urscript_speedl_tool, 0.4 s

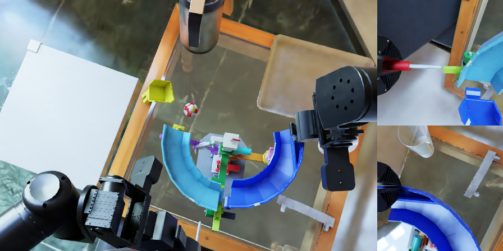R 247 882 147, 1 100 1, -100 1 -9, 4. L 4 849 -98, 58 70 -42, 80 -59 12, 15. Camera 1086, 0 98 19, 100 0 0

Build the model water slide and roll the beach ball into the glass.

speedl(in_tool([0.012, 0.001, 0.026, 0.01, 0.03, 0.02]), a=5) # right
rq_move(255) # right
speedl(in_tool([0.000, 0.000, 0.000, 0.00, 0.00, 0.00]), a=5) # left
rq_move(255) # left
